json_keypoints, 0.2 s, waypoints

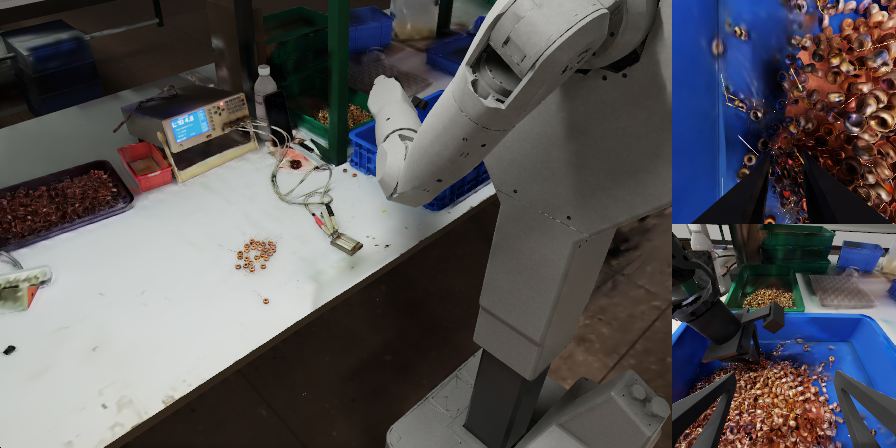R 447 -260 175, 92 -2 -39, -1 -100 4, 89. L 563 -202 38, 2 -42 -91, -100 -1 -2, 28. Camera -349 883 858, 58 -53 -62, -67 -74 0
{"right": {"points": [336.7, -257.5, 222.0, 447.7, -205.5, 173.2, 446.9, -314.8, 177.7]}, "left": {"points": [561.0, -151.1, 147.1, 539.2, -202.1, 38.0, 587.3, -201.7, 38.8]}}

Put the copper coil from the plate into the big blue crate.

{"right": {"points": [335.4, -258.9, 218.8, 446.3, -207.0, 170.0, 445.5, -316.2, 174.4]}, "left": {"points": [559.3, -144.3, 151.9, 536.3, -195.5, 43.1, 584.8, -194.7, 43.3]}}
